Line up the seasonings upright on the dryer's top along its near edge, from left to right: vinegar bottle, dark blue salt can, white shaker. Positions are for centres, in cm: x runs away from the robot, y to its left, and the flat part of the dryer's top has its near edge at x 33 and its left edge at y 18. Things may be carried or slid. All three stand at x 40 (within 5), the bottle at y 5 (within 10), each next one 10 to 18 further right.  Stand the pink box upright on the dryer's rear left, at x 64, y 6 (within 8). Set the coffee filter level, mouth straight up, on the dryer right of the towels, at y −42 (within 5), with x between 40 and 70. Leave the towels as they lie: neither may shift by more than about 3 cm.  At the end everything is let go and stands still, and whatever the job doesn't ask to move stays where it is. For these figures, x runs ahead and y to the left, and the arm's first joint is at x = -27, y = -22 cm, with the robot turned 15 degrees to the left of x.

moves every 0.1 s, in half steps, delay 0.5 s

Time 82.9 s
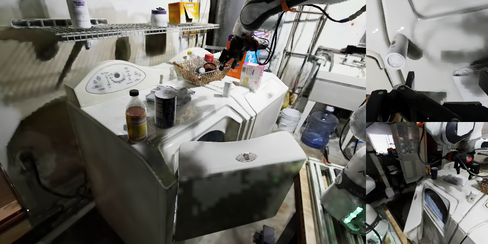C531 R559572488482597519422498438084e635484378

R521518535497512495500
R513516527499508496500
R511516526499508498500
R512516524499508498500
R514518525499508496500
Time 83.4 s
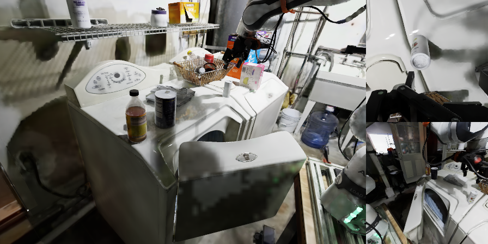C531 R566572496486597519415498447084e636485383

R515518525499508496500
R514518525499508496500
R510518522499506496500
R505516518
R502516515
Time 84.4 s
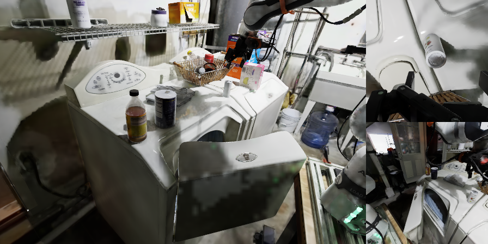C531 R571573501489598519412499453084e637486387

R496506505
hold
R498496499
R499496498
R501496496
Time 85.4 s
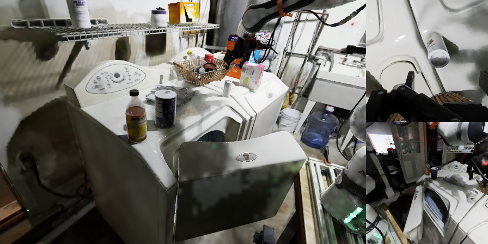C531 R570575503490598519411500454084e637488389

R505500497
R503500497
R501500496
R501500496
R501500496
R503500497
R503500497
R500520500500500500485
R499540504500500500485
R495568511500500500487
R492582521
R488584526
R485578529
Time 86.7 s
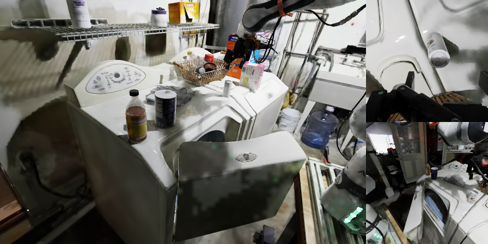C531 R571575503491598519411500454082e637488389

R483568528
R484556527
R485542523
R486536521
R486530519
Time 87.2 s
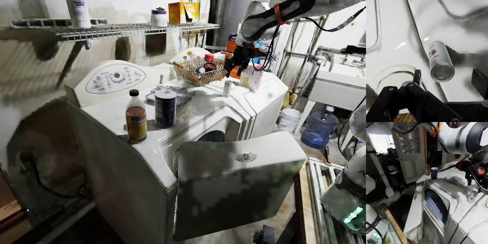C531 R572585502492598517411501454068e637489392

R486530519
R486528519
R488530519
R488530519
R488528519
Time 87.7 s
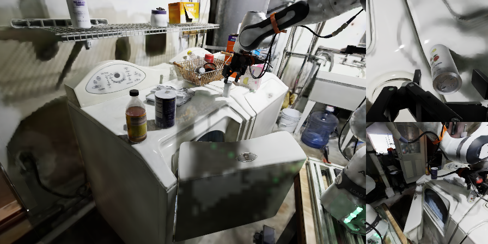C531 R571593504491598517411500454068e637492397

R489522517
R489518516
R489514516
R489512516
R489512516
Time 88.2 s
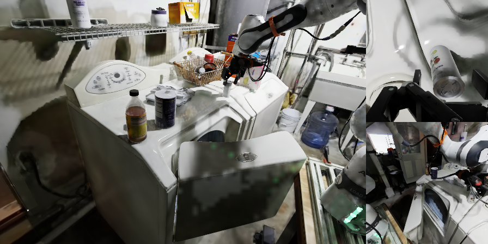C531 R570596504491598517411500454068e637493398

R489512516
R490512514501500502460
R493508510501500502460
R495502509499500502460
R498498508500500500460
R498494506500500500460
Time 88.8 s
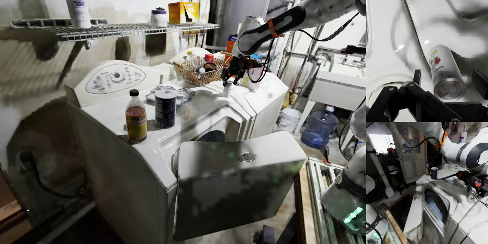C531 R570597505491598517411500454068e636493399

R499496502500500500460
R500494500500500500460
R500496500500500500460
R501496498
hold
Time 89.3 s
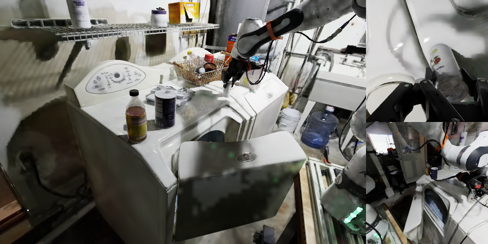C531 R569599506490598518411500454041e636494400

hold
hold
hold
hold
hold
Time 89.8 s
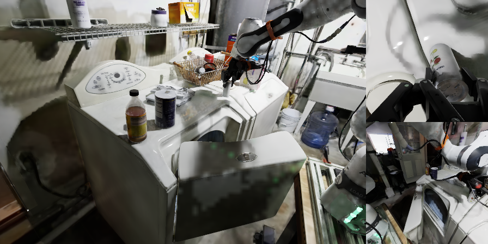C531 R569599507490598519411500454041e636494400

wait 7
R501480498
R499464498
R482452482500496500490
R465446465499492502490
R445460446498488501490
R434478433498484501490
R432494426498482501490
R451504440498486501490
R455508441499486502490
R453506440499484502490
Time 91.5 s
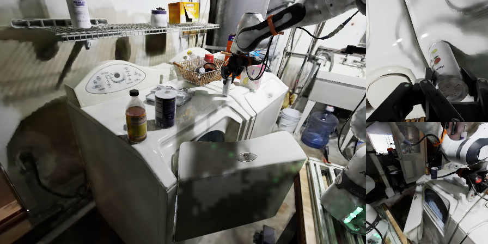C531 R566592504491598519412501453041e635493398

R445504434499482504490
R452502444501484504490
R451502442501484504490
R449502441501484504490
R440504436501482504490
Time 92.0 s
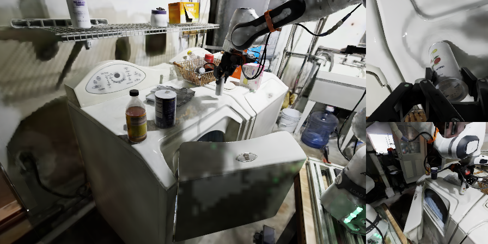C531 R555590493490598517416501445041e632491393

R451504448501484504490
R447502447501484504490
R446502444503484505490
R439502438503482505490
R451502448503484505490
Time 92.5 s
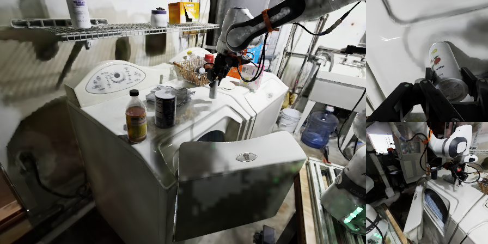C531 R544590482489598515422501438041e630490390

R449502447503484505490
R447502447503484505490
R438504442501484504490
R449504454501486504490
R446504451501486504490
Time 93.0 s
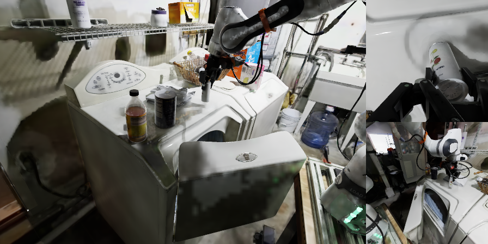C531 R533590471488598514428501431041e628489388

R445506453501486504490
R443506454501486504490
R445508459501486504490
R456520472501490504490
R467530486501492502490
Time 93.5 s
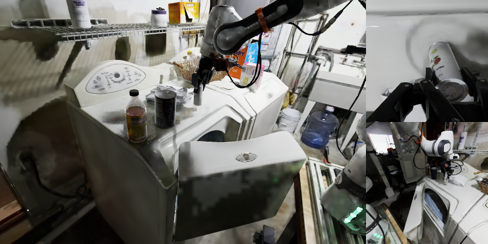C531 R523590460486598513434500424041e625489386

R473536498503494503490
R476536503
R479534506
R483532508
R486530511
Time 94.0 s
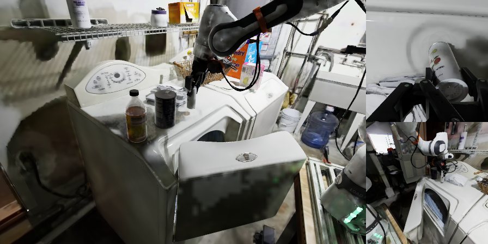C531 R516590450485598511441500420041e623489385

R488530511
R491532510
R491526510
R491522508
R491516508
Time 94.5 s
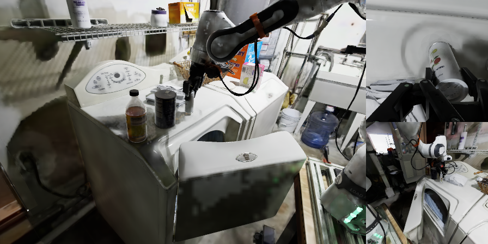C531 R514594449485598511443500418041e622490387

R491512510
R491512510
R491512510
R494512507
R497508503499502502527
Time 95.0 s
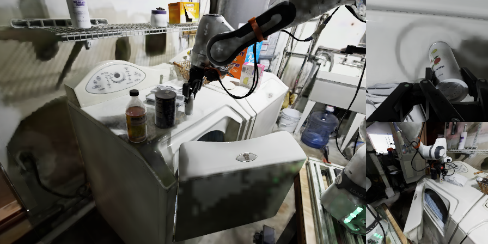C531 R514597449485598511443500418041e621491388

R498504501499500502527
R499500502499500502527
R500498500500500500521
R502500499500500500512
hold
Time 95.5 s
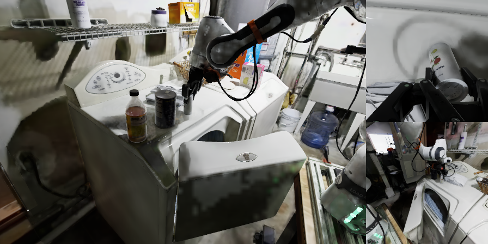C531 R513598450484598512442500418041e621492389

hold
hold
hold
hold
hold
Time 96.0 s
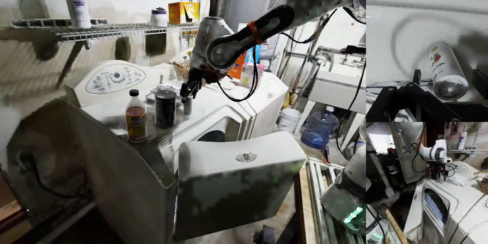C531 R512599450483598512442500419069e620492389

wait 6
R505480497
R507462496
R518428503
R531402509501502498500
R541410531501502496474
R544426550504504495474
R541448566504504495476
R538468578504504495486
R535476585504504495500
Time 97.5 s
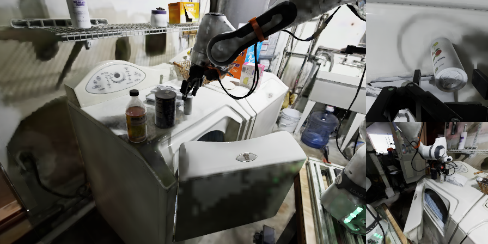C531 R513594451482597514441500419069e622490387

R536478590504504495500
R522484567502500494500
R519486568504500495500
R518486574504500493500
R523486586504502493500
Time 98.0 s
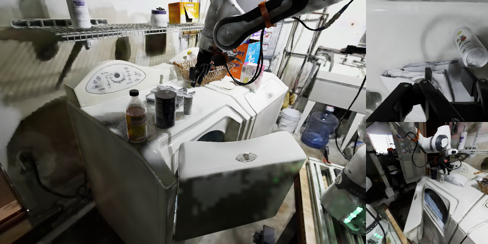C531 R521581462484597520436505423042e625487382

R515490569502500494500
R516492573502502494500
R519490578504502495500
R523486590506504493500
R516492572504502495500
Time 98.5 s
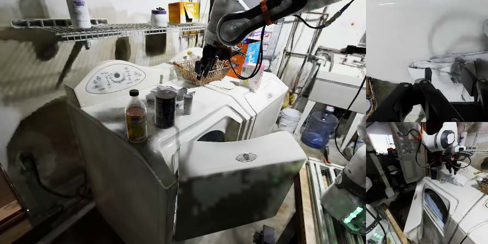C531 R528577475486596526433510427042e626488384

R516492573502502494500
R519492578502504494500
R523488590504504493500
R516492573502504494500
R517494576504504495500
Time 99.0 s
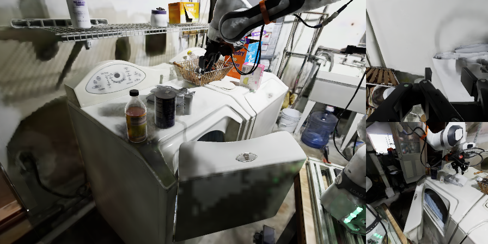C531 R534574488488594531430514430042e626489387

R518492580504504495500
R525490593506506493500
R518494574502504494500
R517496576502504494500
R518494580504504495500
